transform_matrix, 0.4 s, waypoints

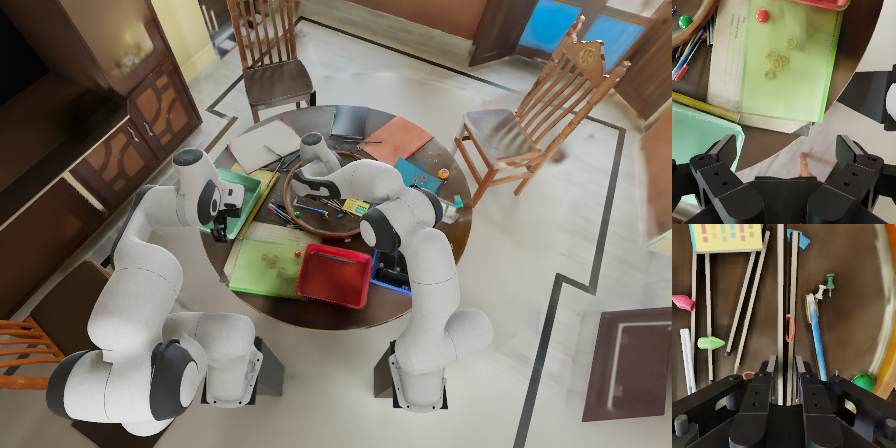R 615 59 79, 1 0 -100, -87 49 -1, 14. L 330 308 309, -1 -3 -100, -100 -2 1, 85. Camera -191 -30 1257, 50 1 -87, 2 -100 1
right matrix: -0.489 -0.872 0.006 0.615 -0.872 0.489 -0.004 0.059 0.001 -0.007 -1.000 0.079; gripper: 0.014
left matrix: 0.016 -1.000 -0.013 0.330 -1.000 -0.016 -0.025 0.308 0.025 0.013 -1.000 0.309; gripper: 0.085

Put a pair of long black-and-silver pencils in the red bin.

right matrix: -0.341 -0.940 -0.003 0.475 -0.940 0.341 0.003 0.031 -0.001 0.004 -1.000 0.110; gripper: 0.000
